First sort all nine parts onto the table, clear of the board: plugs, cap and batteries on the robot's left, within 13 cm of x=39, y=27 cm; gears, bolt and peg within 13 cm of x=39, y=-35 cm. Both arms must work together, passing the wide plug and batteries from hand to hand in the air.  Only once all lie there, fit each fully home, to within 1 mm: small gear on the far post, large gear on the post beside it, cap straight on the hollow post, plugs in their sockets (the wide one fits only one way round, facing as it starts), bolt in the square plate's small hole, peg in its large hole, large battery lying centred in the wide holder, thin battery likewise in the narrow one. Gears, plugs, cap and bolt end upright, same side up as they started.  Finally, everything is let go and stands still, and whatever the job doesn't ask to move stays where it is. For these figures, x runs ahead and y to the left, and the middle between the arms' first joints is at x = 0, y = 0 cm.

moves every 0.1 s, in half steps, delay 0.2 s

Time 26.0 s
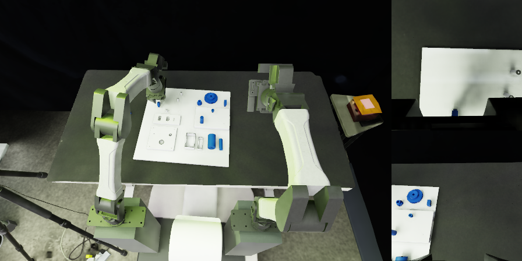C558 R557664377502569573600502496073 L456710418498591542600505494026

L496506500496506496500
L496504500496506496500
L496500502498506496500
L496500502
L494500501
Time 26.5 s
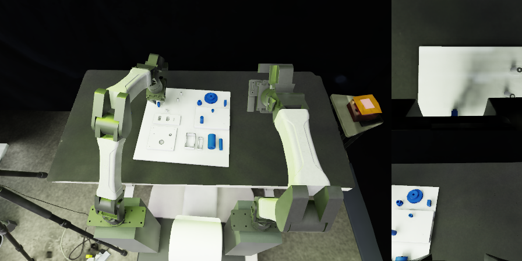C558 R557664377502569573600502496073 L456711418499591541600505491026

L496500500
hold
hold
hold
hold
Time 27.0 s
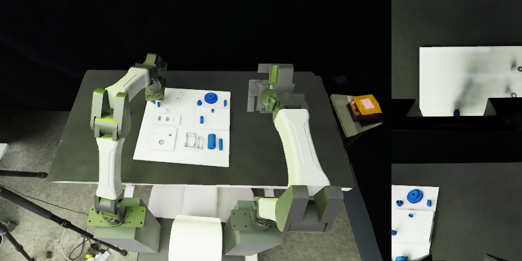C558 R557664377502569573600502496073 L456711418502592540599503489026

hold
L500500500500498500474
L500500500500498500474
L500500500500498500488
L500500500500498502494
